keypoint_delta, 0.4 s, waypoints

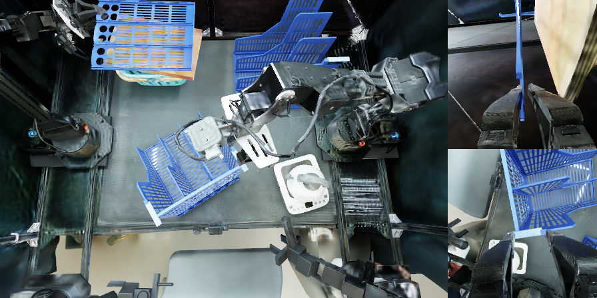R 29 507 105, -24 94 -25, -42 13 90, 37. L -376 650 591, 99 1 13, -1 100 4, 2. Camera 862, 1 98 22, 100 -1 0

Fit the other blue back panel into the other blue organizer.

R534478637413454482468486493 L558466471501483496499492497
